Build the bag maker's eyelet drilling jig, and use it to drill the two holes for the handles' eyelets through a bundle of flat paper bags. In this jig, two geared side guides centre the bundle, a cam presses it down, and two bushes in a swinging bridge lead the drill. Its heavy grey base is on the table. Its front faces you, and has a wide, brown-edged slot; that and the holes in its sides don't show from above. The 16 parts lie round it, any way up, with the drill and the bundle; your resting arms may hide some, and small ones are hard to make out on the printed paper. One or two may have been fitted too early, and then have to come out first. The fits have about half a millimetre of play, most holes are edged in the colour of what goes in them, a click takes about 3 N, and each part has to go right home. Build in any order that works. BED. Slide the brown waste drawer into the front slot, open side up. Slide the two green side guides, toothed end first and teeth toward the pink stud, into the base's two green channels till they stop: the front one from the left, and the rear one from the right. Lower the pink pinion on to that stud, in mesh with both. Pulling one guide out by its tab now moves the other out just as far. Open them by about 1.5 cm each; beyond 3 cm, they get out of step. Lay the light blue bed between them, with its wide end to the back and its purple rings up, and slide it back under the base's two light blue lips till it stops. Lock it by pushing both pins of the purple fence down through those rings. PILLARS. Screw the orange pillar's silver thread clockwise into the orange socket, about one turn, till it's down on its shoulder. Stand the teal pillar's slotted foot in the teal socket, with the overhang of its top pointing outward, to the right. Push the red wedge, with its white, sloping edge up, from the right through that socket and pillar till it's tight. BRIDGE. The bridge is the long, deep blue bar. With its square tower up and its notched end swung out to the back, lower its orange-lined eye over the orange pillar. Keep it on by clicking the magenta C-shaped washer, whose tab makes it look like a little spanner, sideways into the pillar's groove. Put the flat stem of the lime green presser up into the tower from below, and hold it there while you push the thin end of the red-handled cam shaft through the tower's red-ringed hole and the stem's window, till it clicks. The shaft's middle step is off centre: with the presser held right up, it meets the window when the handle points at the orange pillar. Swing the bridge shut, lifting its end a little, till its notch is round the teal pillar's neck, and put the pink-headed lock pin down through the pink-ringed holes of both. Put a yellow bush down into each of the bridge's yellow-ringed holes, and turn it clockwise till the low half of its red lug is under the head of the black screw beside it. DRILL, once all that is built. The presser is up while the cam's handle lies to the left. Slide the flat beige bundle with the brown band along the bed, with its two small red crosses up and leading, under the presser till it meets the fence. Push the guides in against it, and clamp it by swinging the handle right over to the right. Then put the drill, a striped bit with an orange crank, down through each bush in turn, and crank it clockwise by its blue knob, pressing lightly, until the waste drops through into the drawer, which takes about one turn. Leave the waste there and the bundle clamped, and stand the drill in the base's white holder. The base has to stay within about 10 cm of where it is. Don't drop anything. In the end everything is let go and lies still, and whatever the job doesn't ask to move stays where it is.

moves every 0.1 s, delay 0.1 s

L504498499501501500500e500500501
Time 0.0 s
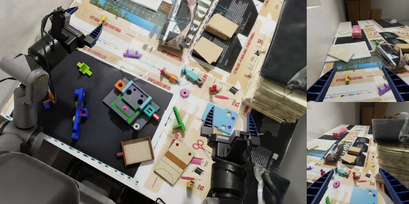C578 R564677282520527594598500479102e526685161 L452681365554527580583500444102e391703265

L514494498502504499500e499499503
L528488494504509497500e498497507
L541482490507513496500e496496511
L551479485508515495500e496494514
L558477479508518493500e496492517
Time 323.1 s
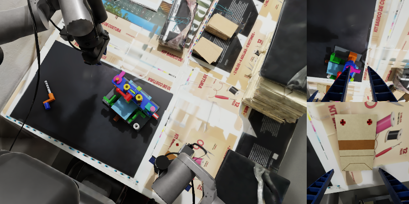C578 R518729234500600500579500439102e560639188 L459699334504600495529504596038e398628310

L486498515499489500500
L484498515499488500500
L481498518499487501500
L489499509499493501500
L492499508500494500500
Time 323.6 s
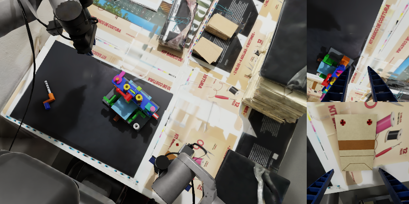C578 R518729234500600500579500439102e560639188 L451699342504600494509506599038e395628310

L492498508500494500500
L491498509500494500500
L493499507499495500500
L493499506499495500500
L493500506499496500500
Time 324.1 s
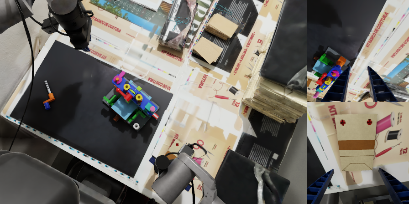C578 R518729234500600500579500439102e560639188 L448698346505600493500507600038e394628310

L494499505500496500500
L493499506500496500500
L495499504
L497500502
hold
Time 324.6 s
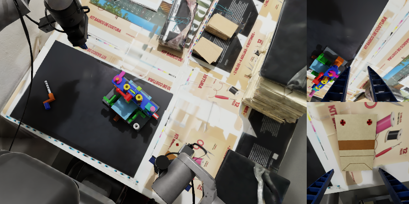C578 R518729234500600500579500439102e560640188 L446698348506600493495507600038e393628310

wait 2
R501510499
R501518499
R498520496
R498513497
R498510498
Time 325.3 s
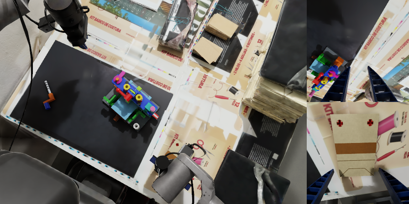C578 R519735234501600500579500439102e559643188 L446698348506600493495507600038e393628310

R499510499
R499510499
R499509498
R498508499
R498506498
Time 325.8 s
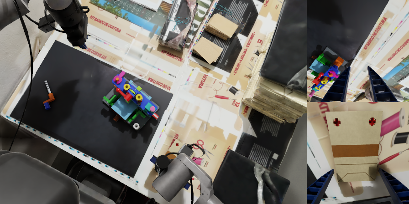C578 R519739234501600500579500439102e559646188 L446698348506600493495507600038e393628310

R499506499
R499507499
R499505499500500501479
R498502498500499501479
R500500498500499500487
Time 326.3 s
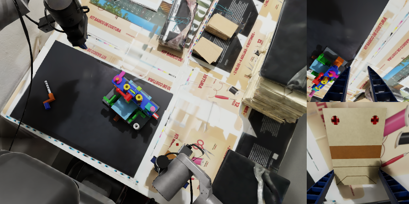C578 R519741234500600501579500439094e559647188 L446698348506600493495507600038e393628310

R500500498500500500488
R500500498500500500488
hold
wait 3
R500490500
R500481500
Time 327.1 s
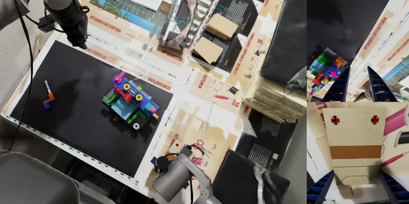C578 R518741233499600500579501439094e559646188 L446698348506600493495507600038e393628310

R499463506
R496450508
R494443513
R492443514
R490443515
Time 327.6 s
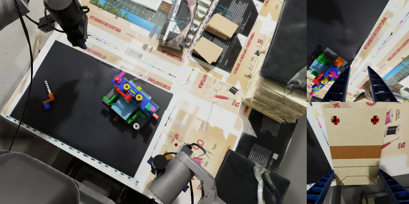C578 R515721233499600498579500438094e560636190 L446698348506600493495507600038e393628310

R489443516
R482447521503500499490
R474452525503501499490
R469468526
R469481525
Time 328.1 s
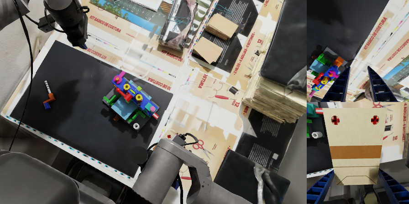C578 R505696241500600499577500436094e559630205 L446698348506600493495507600038e393628310

R468488520e484487544
R480492513e489480524
R482496514501500499490
R475498517
R468498520500500500490
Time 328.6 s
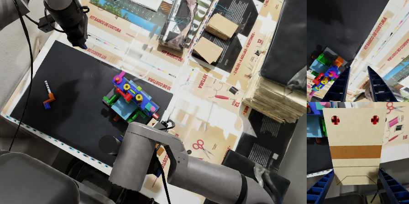C578 R493692249500600500577501436094e552626223 L446698348506600493495507600038e393628310

R480498513e485487521
R480499513e484484519
R475499517501501499490
R467500520
R479500513
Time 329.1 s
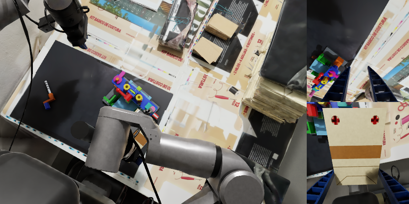C578 R480692257500600500576501435094e542623237 L446698348506600493495507600038e393628310

R480504513500500500490
R475508516e477494519
R468510518500501500490e471495522
R482506512
R485513509
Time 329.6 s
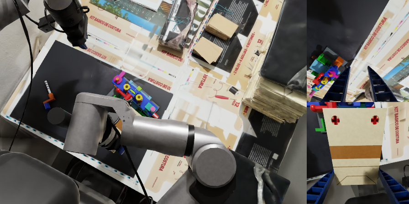C578 R468695264499600501576501434094e531623248 L446698348506600493495507600038e393628310

R483522511
R478528511
R486518506
R491520504499501500490
R490528507
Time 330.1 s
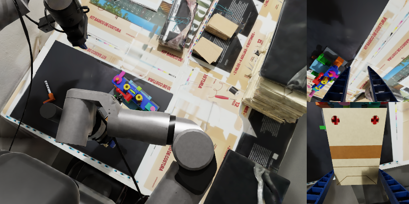C578 R460704270500600501575501434094e524628253 L446698348506600493495507600038e393628310

R489533505
R493523502
R498518503
R500517505
R500517504
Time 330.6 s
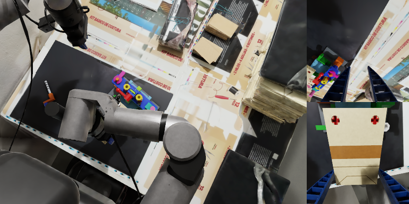C578 R457716272500600501575501434094e520634255 L446698348506600493495507600038e393628310

R500514503
R500511503
R500509503
R500508502
R500507502
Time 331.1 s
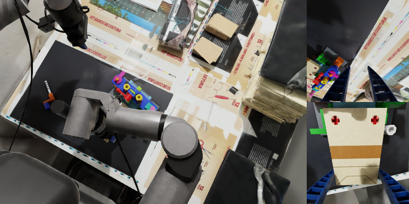C578 R458722274500600501575501434094e520638255 L446698348506600493495507600038e393628310

R500507502
R499507502
R499505501
R499502500
hold
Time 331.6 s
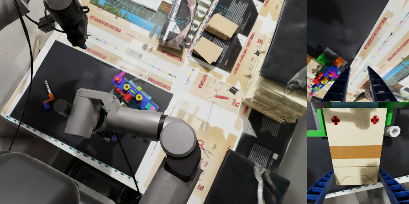C578 R458725275500600501575501434094e520640255 L446698348506600493495507600038e393628310

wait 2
R501502502
R504504505
R504503504
R503501503
R506500507
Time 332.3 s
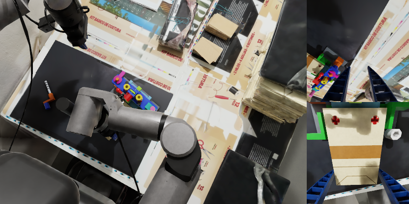C578 R459726276500600501575501434094e520640255 L446698348506600493495507600038e393628310

R510500511
R512500513
R511499513
R511499513
R510499512
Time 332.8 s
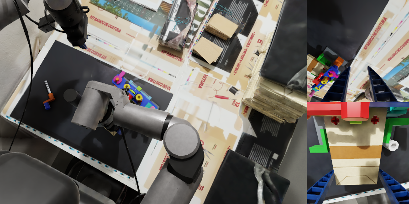C578 R464726281500600500576500434094e521640254 L446698348506600493495507600038e393628310

R507499509
R506499507
R505499506
R505499507
R505499507
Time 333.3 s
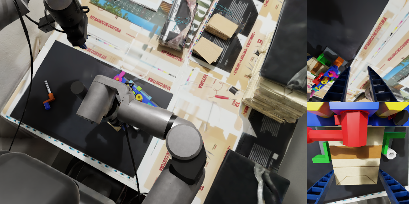C578 R467726285500600500575500434094e523640254 L446698348506600493495507600038e393628310

R504499505
R502500503
R502500503
R502500503
R502499503
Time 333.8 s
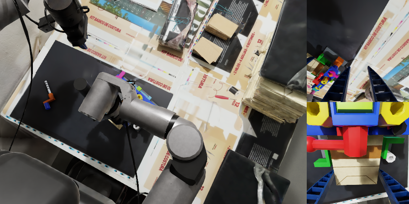C578 R468726286500600500575500434094e523640254 L446698348506600493495507600038e393628310

R502499502
R502500502
hold
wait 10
R501500501501500499514 L503508488499506499462
R501500501501500499510 L505515475499513497462
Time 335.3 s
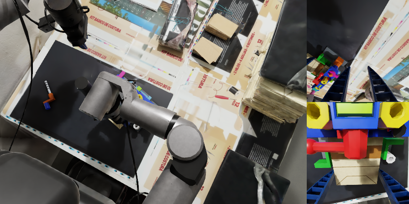C578 R469726287500600500575501434094e523640254 L446698347506600493496507600032e392628310

R501499501500500500508 L504514477499512497475
R499492499 L503514477499512497495
R499485500 L505517473499514496500
R499485501 L503514477499511497500
R508481497503501502500 L503513478500511497500
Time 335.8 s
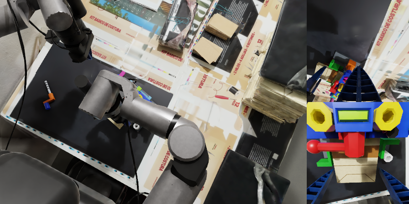C578 R469723287500600500575500434102e525638253 L448706335509599490519508598000e385631310

R518476492505503505500 L505515475500514495500
R518478493504502505500 L504515477499512496500
R521485490504503506500 L503514479500511497500
R525488488505504508500 L504514477500513496500
R530489488505504507500 L504514476500512496500
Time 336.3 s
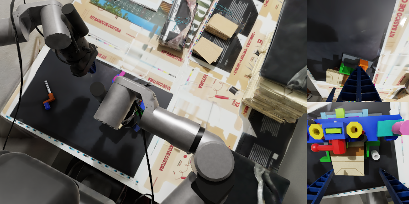C578 R478714284491599508571512431102e538633243 L450713323514598487540506591000e381634310

R529489487506504508500 L504515477500512496500
R530489486506504509500e535501448 L504517475500513496500
R530491486505504508500e529501448 L503517476500512497500
R529491487505505509500 L504522478500510497500
R531490486505505509500 L506527479500509497500
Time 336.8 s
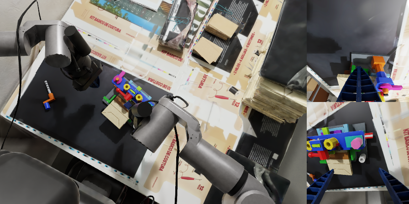C578 R493709278478596519564529428102e554632219 L453721312518597485559502580000e378638310

R532491487505505508500 L505529479500508498500
R531491487505505509500 L505516486500505499500e502515500
R532491487505505509500 L504505492e502509500
R532492488504505508500 L506500495
R519496493502504504500 L503500497
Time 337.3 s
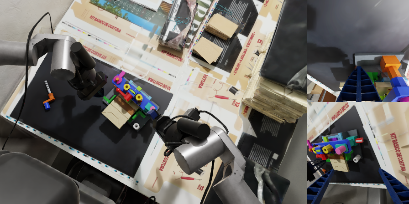C578 R508704272465589530553546428102e559626194 L455729306519597483566500575000e379644310

R515497494502503504500 L503500497
R513495494502502505500 L503500498
R519496494502503504500 L503500497
R513496495502502504500 L502500498
R511497496501502503500 L502500498
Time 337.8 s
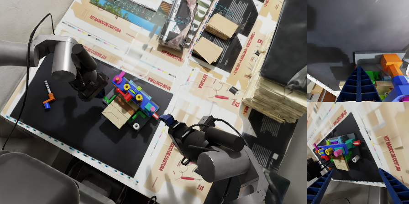C578 R516701269459584535546552428102e558621183 L456729305519597483566500575000e380644310

R508498497 L502500499
R507498498501501502500 L502500498
R506498497501501503500 L502500498
R506499498 L502500498
R502499499 L503500498
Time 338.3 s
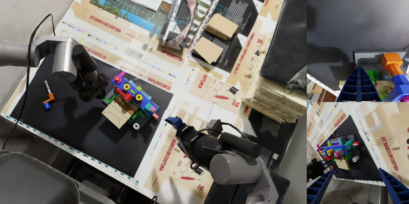C578 R520700268456582538542555428102e557619180 L456729304519597483566500575000e381644310

L505501496
L504501497
R498500499 L502500498
R498500499
hold
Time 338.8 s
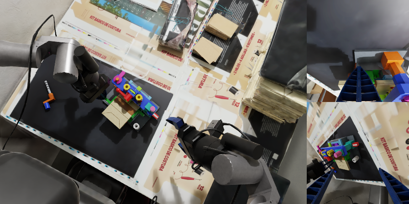C578 R521700267456582538542555428102e557619180 L457729303519597483566500575000e381644310

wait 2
L495485505501502499500
L490470510503505498500
L495473510508509496500
L502485503510513494500
L505492498511515495500
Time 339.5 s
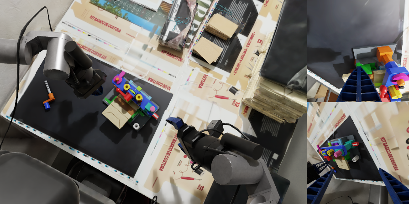C578 R520700267456582538542556428102e557619180 L455721306521597488573492567000e377639309

L505494500511514495500
L507495498511515496500
L505496499512515497500
L506496498512515497500
L506497497512515497500
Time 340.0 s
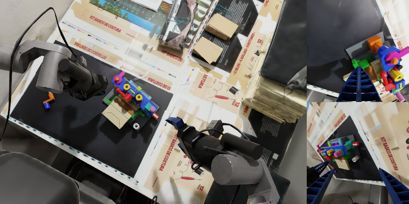C578 R520700267456582538542556428102e557619180 L459718305527596501587475542000e376637309

L506498497512514498500
L506498497512514498500
L506498497512515499500
L506498497512515499500
L506497497513514500500
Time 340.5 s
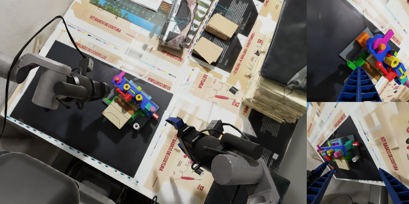C578 R520700267456582538542556428102e557619180 L462716304533593514593465511000e377637309

L506498496513514501500
L507498496513514501500
L506498496513514501500e509506502
L506497496513514502500e510507502
L507498496513514502500
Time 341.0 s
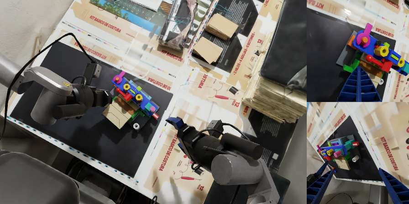C578 R520700267456582538542556428102e557619180 L465715303538588528592467480000e382638310

L507498496514513502500
L506498496514513503500
L507498496514513504500
L507498498514512504500
L507499497514512504500
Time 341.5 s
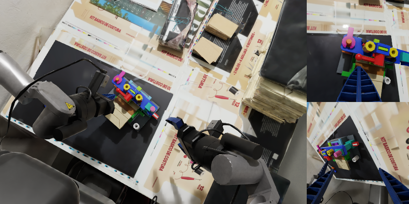C578 R520700267456582538542556428102e557619180 L469713302541582540585480452000e390640311

L507499497514512504500
L506502499510509504500
L505504501507506503500
L505504504506504502500
L505504503505504502500
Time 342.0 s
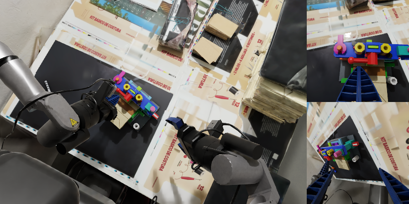C578 R520700267456582538542556428102e557619180 L472714301544576548577495437000e398641311

L504504503504503502500
L502502502503502501500
hold
hold
hold
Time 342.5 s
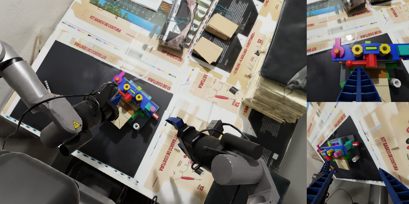C578 R520700267456582538542556428102e557619180 L474715302545574550575500433000e400642311

hold
L502504503
L505508506
L506511507
L505512507
L501502506
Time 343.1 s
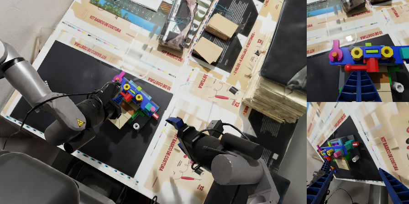C578 R520700267456582538542556428102e557619180 L476718304545574550574500433000e400643310

L497492505
L497487506
L498488506
L499488505
L501487504
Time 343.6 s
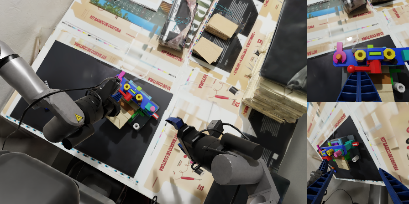C578 R520700267456582538542556428102e557619180 L475715306545575549574500433000e398640311

L503485502499499500500
L505485500498499501500
L506485499497500502500
L506487498496500503500
L509487496495499504500
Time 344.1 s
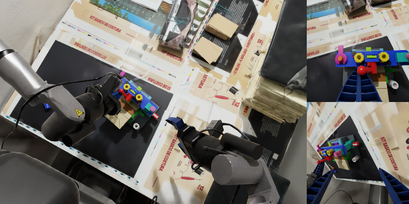C578 R520700267456582538542556428102e557619180 L476709305542578547574500433000e399635311

L513488492495499504500
L516491488494500505500
L515495487492500506500
L515498489490500508500
L514499490488500509500
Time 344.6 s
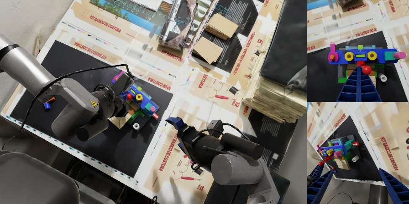C578 R520700267456582538542556428102e557619180 L481706300532588537575501433000e407630309

L512501491488499509500
L511503492488499510500
L508506494490499508500
L507506496493499505500
L504506497495500504500
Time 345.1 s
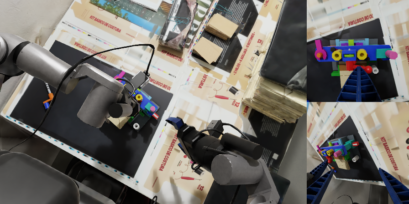C578 R520700267456582538542556428102e557619180 L485708296516597519575501433000e415630307

L503506498497500502500
L502507499
L502508498
L501506499
L500504500
